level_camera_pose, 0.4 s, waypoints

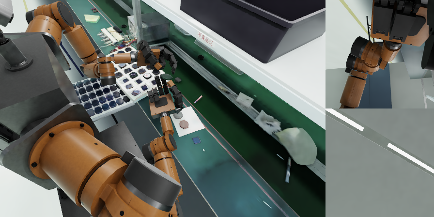R 10 556 598, 1 -97 23, 71 -15 -69, 50, tips -94 -72 150, -111 -134 151, -78 -140 150, -38 -90 42, -19 -109 34. L 6 527 651, 36 13 -92, 69 63 36, 76, tips -95 68 154, -122 148 154, -97 167 151, -37 90 42, -18 109 35. Camera 823, 0 80 60, 100 0 0
R502639399501403523571485431050t500500500i500500500m500500500r500500500l500500500 L501632413536513408569563536076t500500500i500500500m500500500r500500500l500500500

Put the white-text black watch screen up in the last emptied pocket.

R502639399501403523571485431048t501500500 L503637404536509407570563534069t500501499i505495500m504495501
